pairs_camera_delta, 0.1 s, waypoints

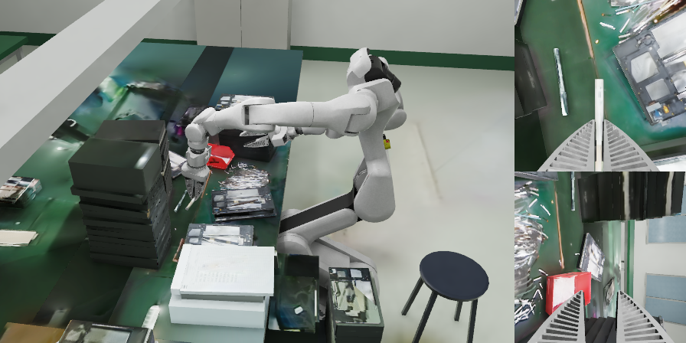R -53 -140 2174, -92 17 35, -33 -81 -48, 43. L -248 98 1969, -13 75 65, 93 32 -18, 9. Camera 1294, 0 -83 -56

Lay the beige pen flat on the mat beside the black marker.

R: position x=+0 y=+0 z=+0 rotation rx=+0.0 ry=-0.1 rz=+0.0 grip=+1 | L: position x=-29 y=+3 z=+86 rotation rx=+0.0 ry=-10.7 rz=-0.1 grip=-9
